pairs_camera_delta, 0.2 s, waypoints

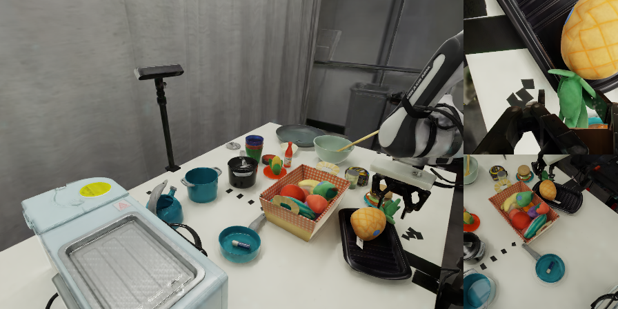R 469 164 771, -1 90 44, -68 -33 66, 60. Camera 563, 1 -89 -46

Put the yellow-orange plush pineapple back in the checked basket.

position x=-1 y=+1 z=+9 rotation rx=+1.1 ry=+0.1 rz=-0.5 grip=-5
